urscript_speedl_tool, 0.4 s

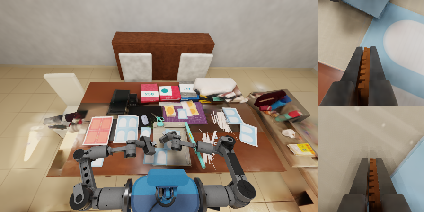R 70 1098 529, -27 88 40, 83 1 56, 0. L -3 1034 414, 53 82 23, 39 0 -92, 0. Camera 1156, 2 78 63, 100 -3 0

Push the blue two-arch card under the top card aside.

speedl(in_tool([-0.030, 0.033, -0.026, 0.00, 0.00, 0.00]), a=5) # right
rq_move(255) # right
speedl(in_tool([-0.030, -0.097, 0.126, 0.18, -0.21, -0.26]), a=5) # left
rq_move(255) # left
